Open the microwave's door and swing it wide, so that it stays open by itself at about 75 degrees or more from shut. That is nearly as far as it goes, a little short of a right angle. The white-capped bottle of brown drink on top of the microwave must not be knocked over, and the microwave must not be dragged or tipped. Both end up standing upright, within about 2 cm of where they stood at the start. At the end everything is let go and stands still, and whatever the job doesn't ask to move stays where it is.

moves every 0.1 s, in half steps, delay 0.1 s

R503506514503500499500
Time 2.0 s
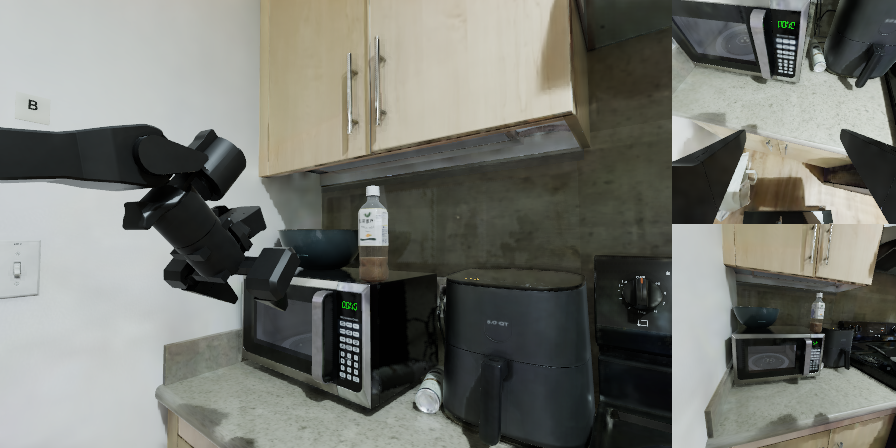C497 R475521369534566566588502452086

R506514526504500498500
R510532560509502494500
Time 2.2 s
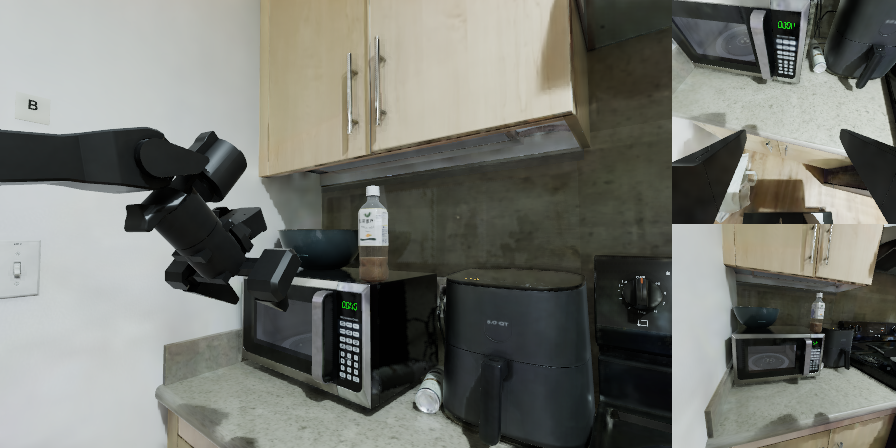C497 R476523372535565567588502452086

R513546584513504492500
R514558604517506490500
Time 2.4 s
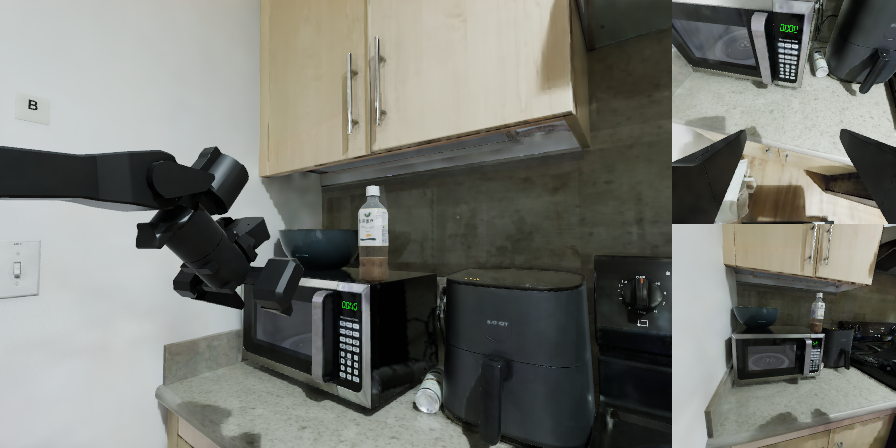C497 R477527380537561570587502452086

R513560608520504489500
R514564611518504488494
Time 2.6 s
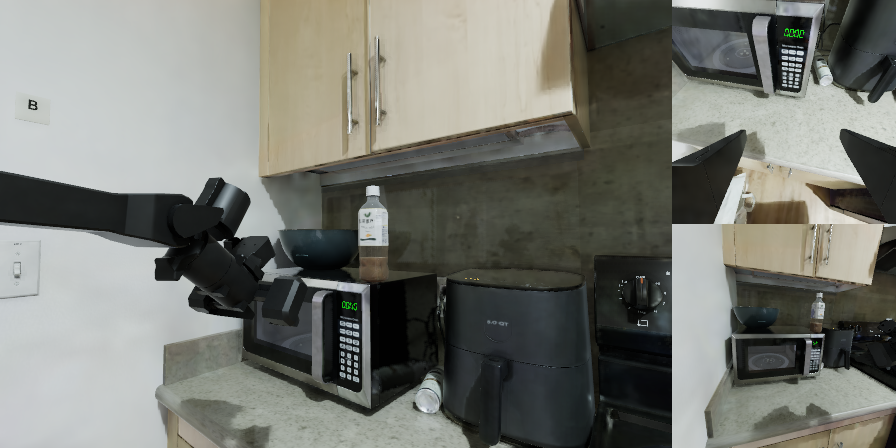C497 R478534391541555572587501450086

R514562611518504488494
R518560612517506490489
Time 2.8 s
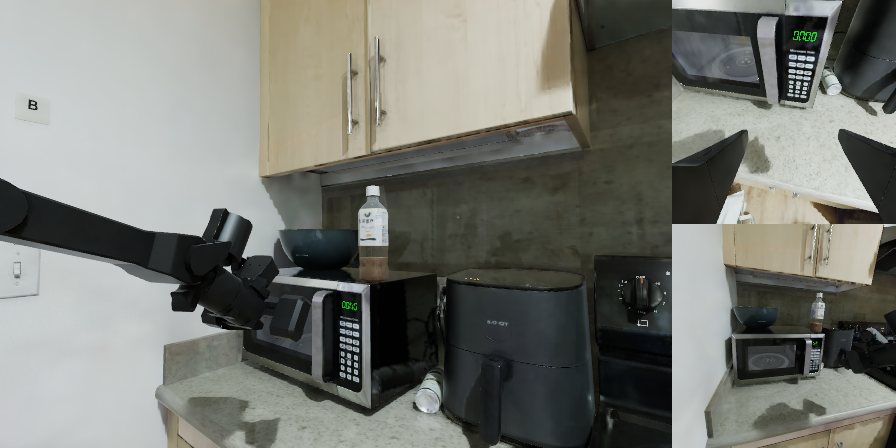C497 R480541402544549575586500449078

R520560613517504490493
R527554610518504488491
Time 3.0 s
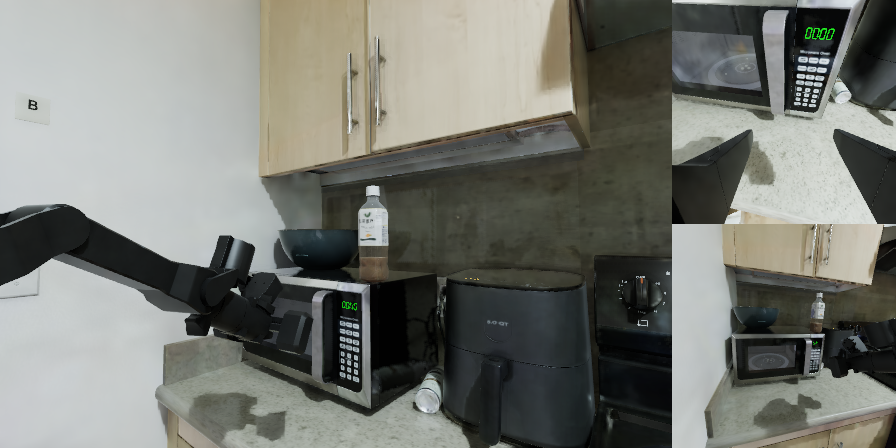C497 R482547414547544577585500448070

R530546608518504488495
R532536595514504490500
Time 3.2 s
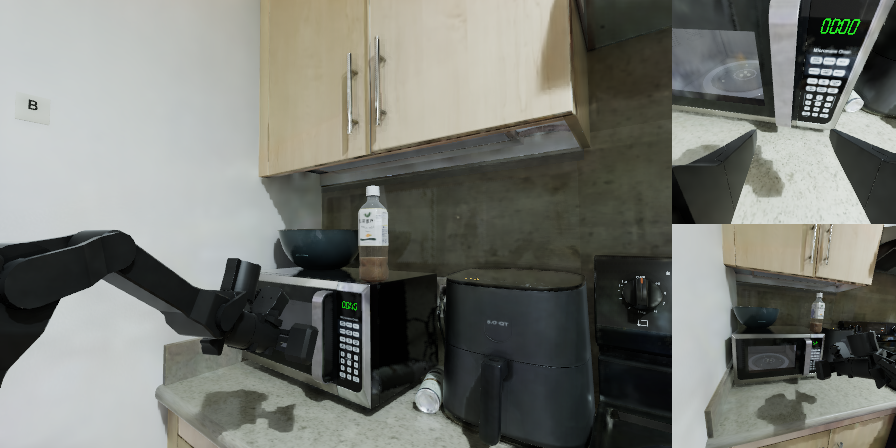C497 R485553424550537579585500447063

R532528580513504492500
R530518562509502494500
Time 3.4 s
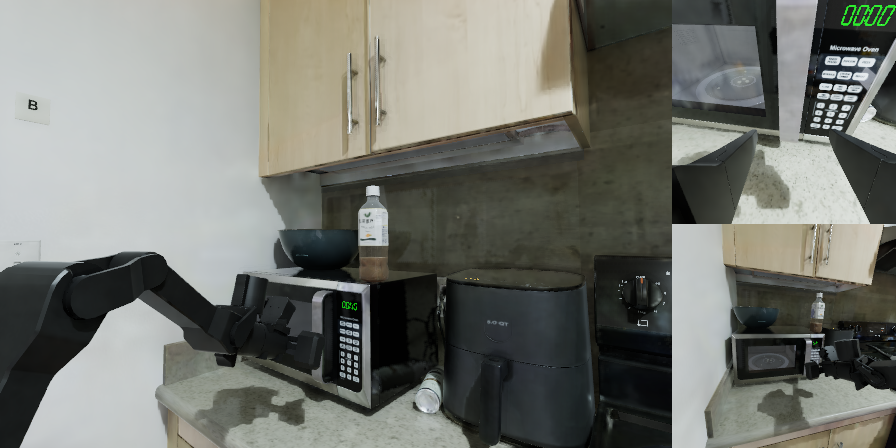C497 R488556433552532579584500446065

R527512550
R519506532
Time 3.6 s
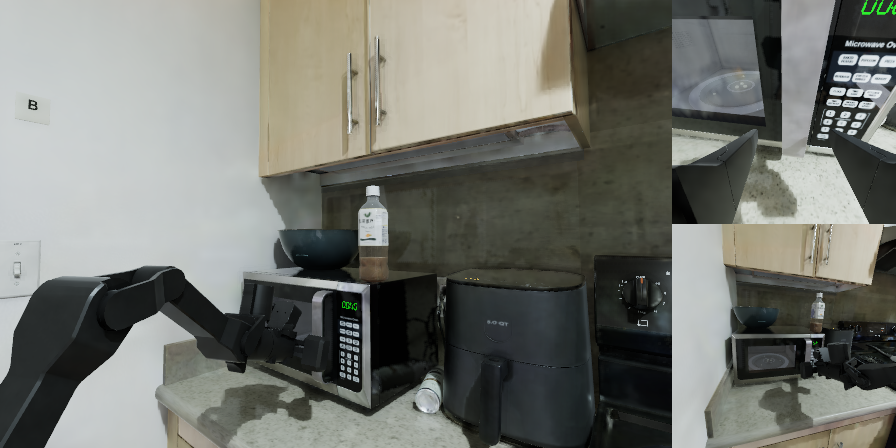C497 R491558438553530580583499445065

R511504520
R503502509
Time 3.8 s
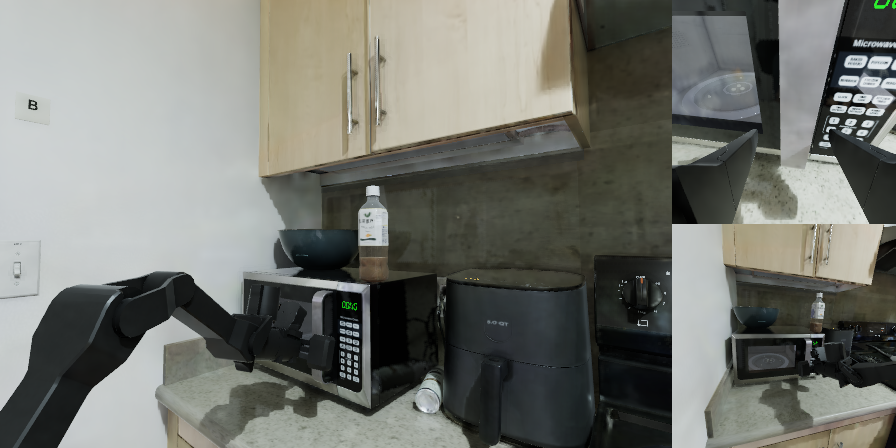C497 R492559440553530580583500445065

R502500504
hold
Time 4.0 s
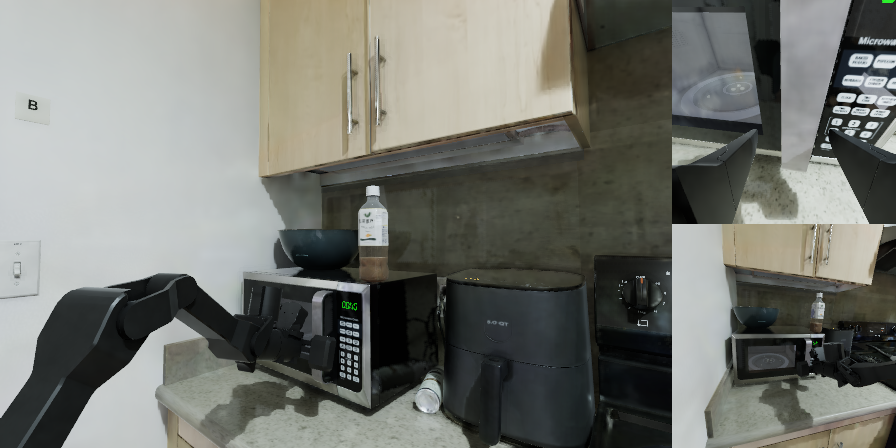C497 R492559440553530580583500445065

hold
hold
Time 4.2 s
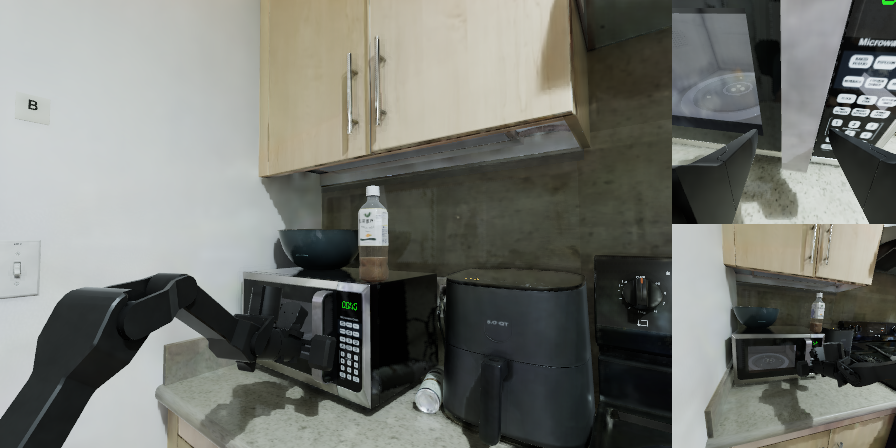C497 R492559440553530580583500445065

R504498505500500500487
R510500510500500500487
R510502507500500500481
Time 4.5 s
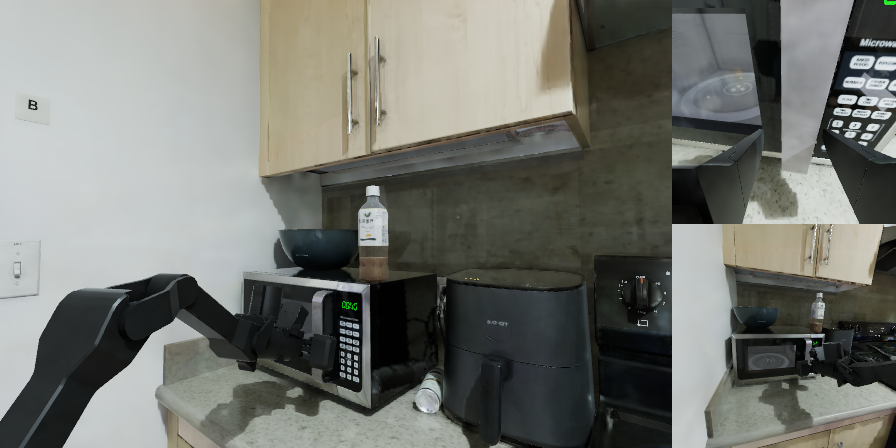C497 R493559441553530580583500445050

R505500503500500500485
R502500501500500500478
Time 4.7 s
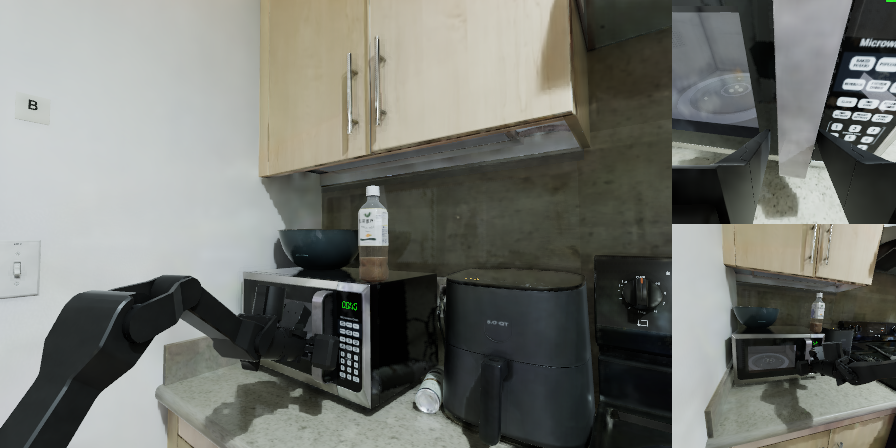C497 R494559441553530580583500445031

R502498501500500500488
R501500498500500500490
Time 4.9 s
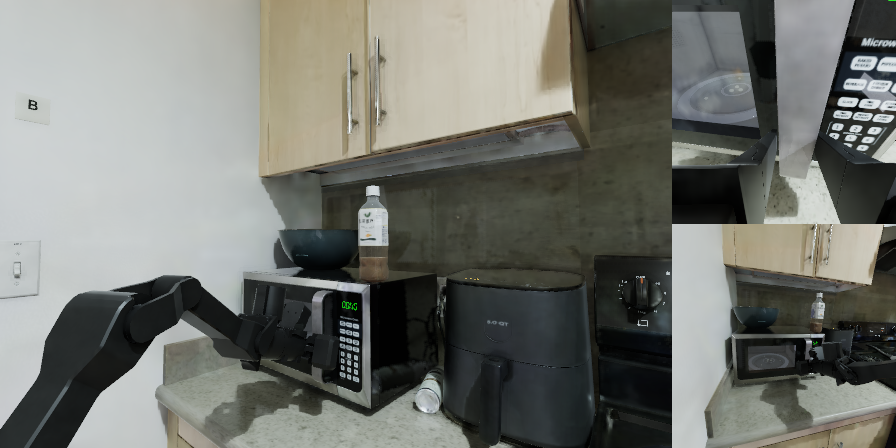C497 R494559442553530580583500445029

R501500498500500500492
R501500498500500500492
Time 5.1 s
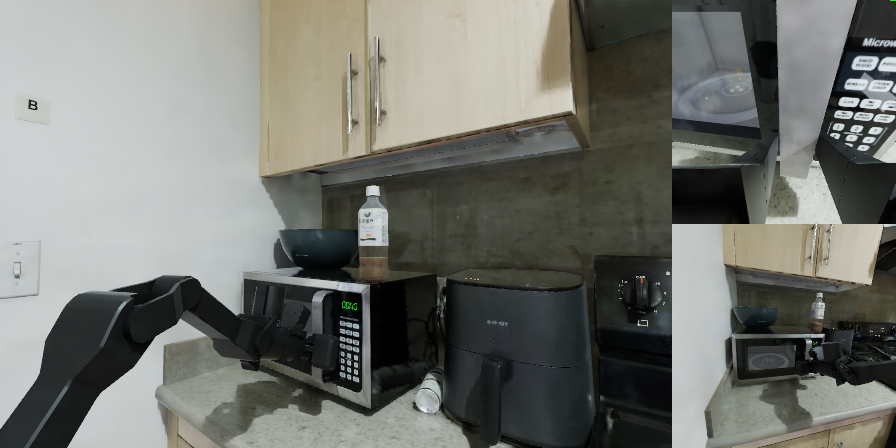C497 R494559442553530580584500445028

R503500499500500500492
R499502497
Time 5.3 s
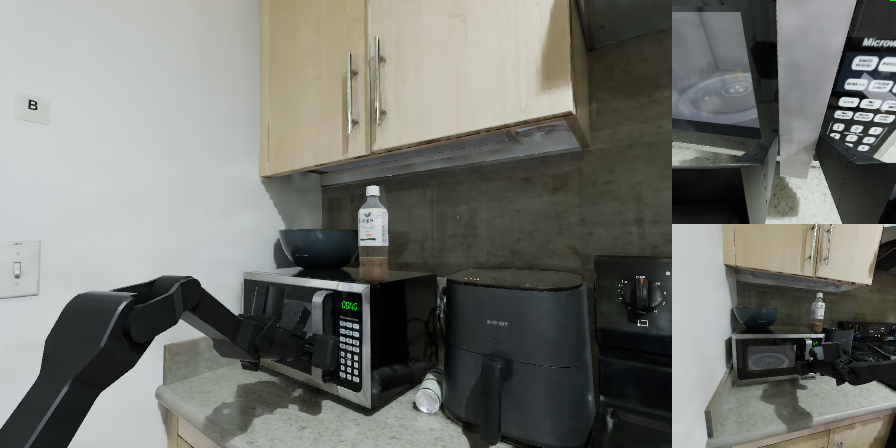C497 R494559442553530580584500445028

R495500497
R491500492
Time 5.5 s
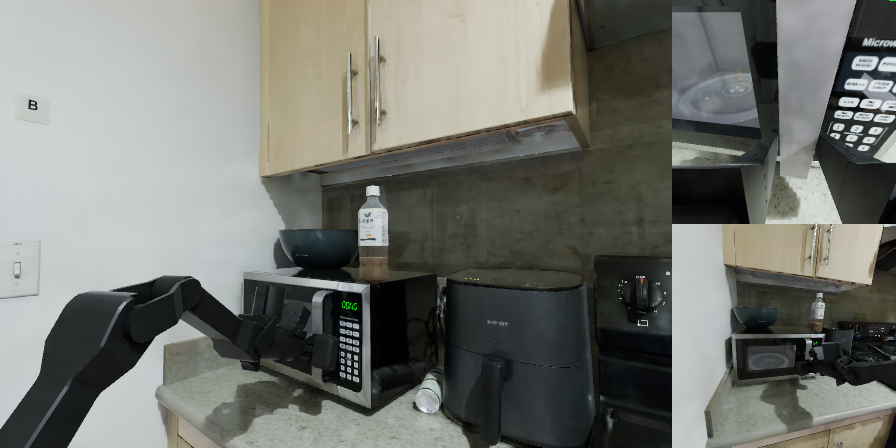C497 R494559442552529580584500445028

R488500489
R483502486
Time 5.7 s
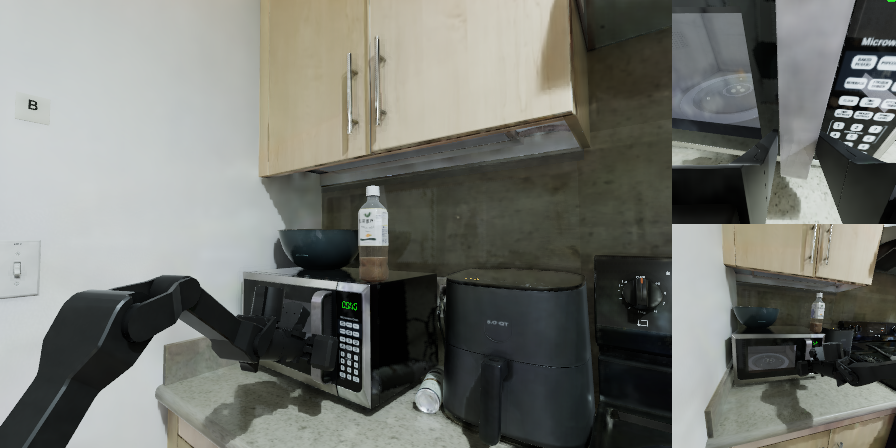C497 R493559441552529580584500445028

R481500485
R465500474500498500490
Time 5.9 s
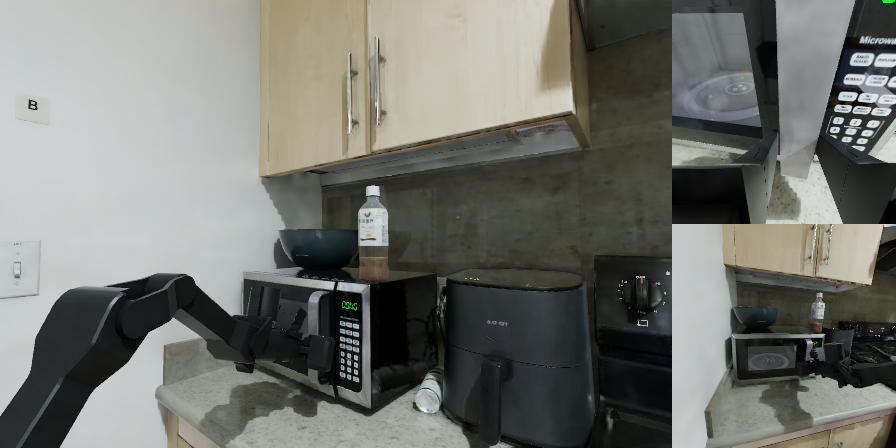C497 R490559439553530580583500445028

R448500462500496500490
R439500458500496500490
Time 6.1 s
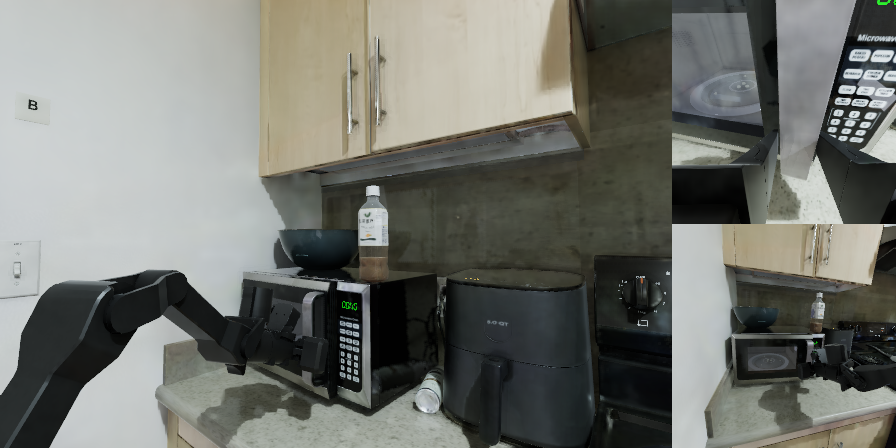C497 R485559436551530581584500446027

R438498460500496500490
R500500500500500500504
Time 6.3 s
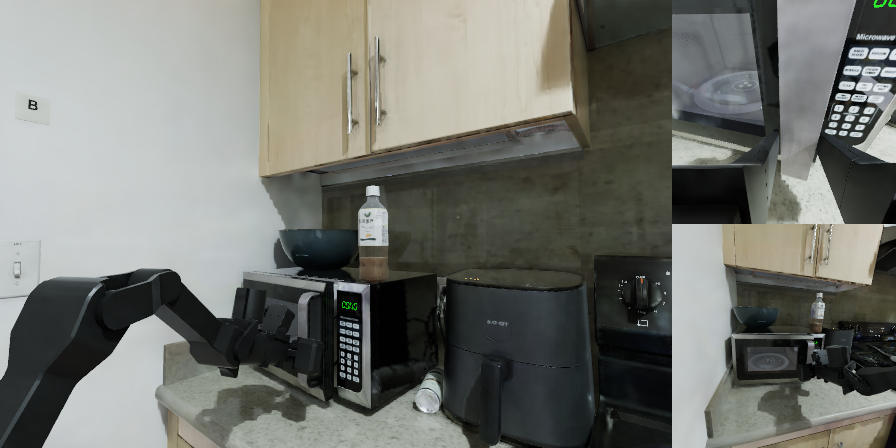C497 R483559434551530581585500447028

R500500500500500500490
R491478492503498499493
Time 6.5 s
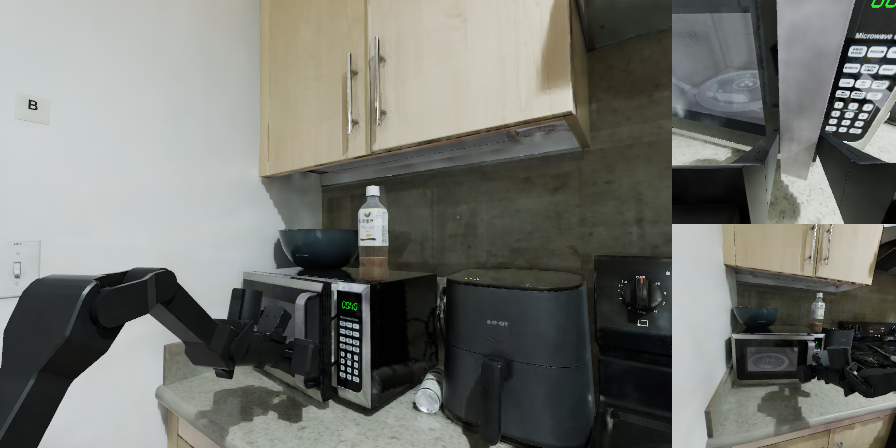C497 R484559435551530580584500446028

R490492493500498500493
R501498498500500500493
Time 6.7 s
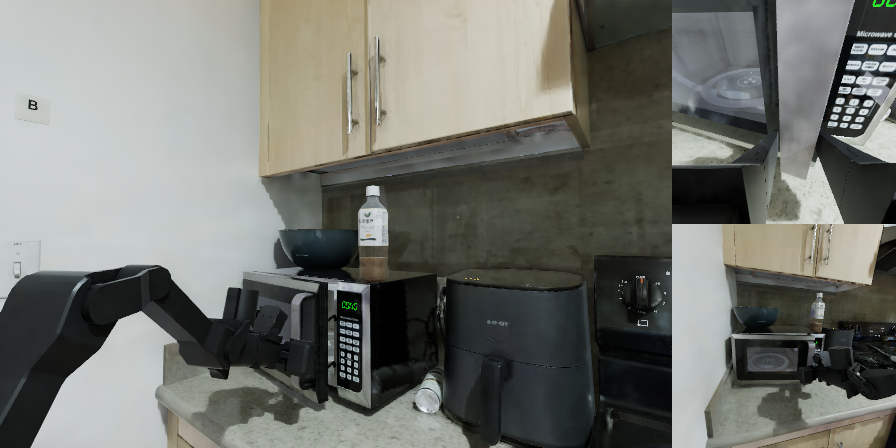C497 R482559434551530580584500446028

hold
hold
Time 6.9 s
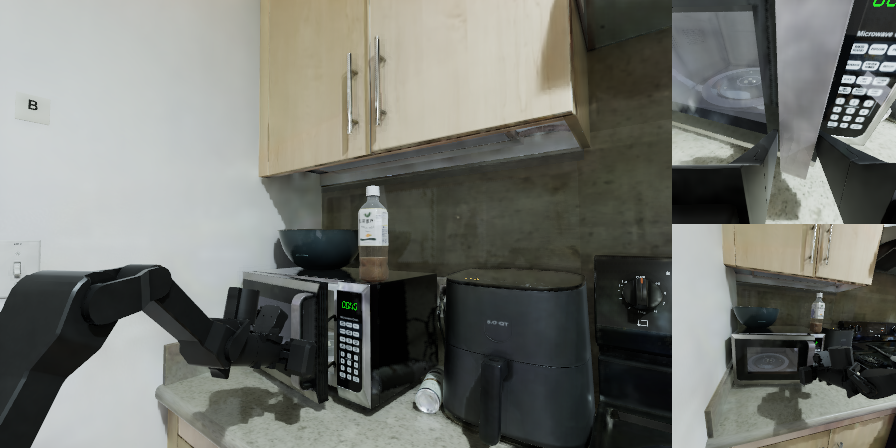C497 R482559434551530581584500447028

hold
R497500498501500498506
R492500494
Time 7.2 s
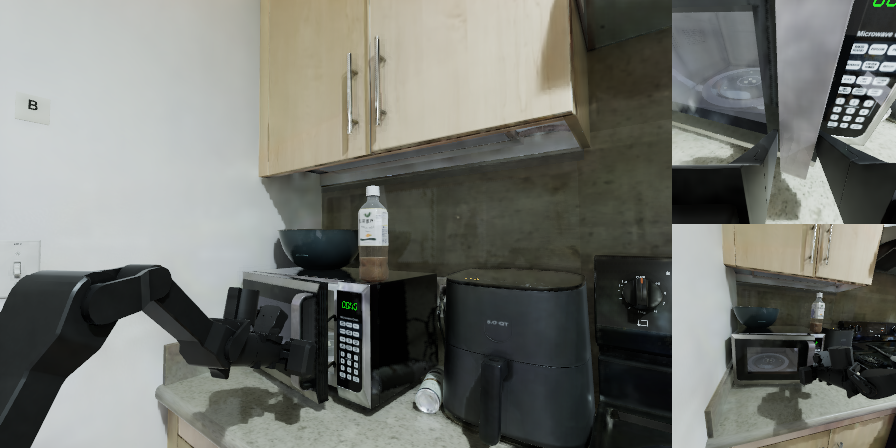C497 R482559434551530581585500447029

R482502490501498498500
R476498486
